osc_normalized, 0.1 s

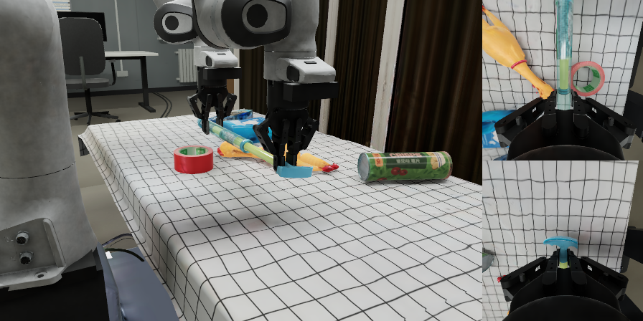R 409 -285 108, 0 0 -100, -100 1 0, 15. L 411 61 104, -1 0 -100, -100 1 1, 26. Camera 25 -843 337, 44 84 -32, 89 -46 1

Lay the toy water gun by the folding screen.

[0.022, 0.027, 0.001, 0.000, 0.001, 0.022, 1.00, -0.010, 0.070, -0.001, -0.001, 0.004, 0.021, 1.00]
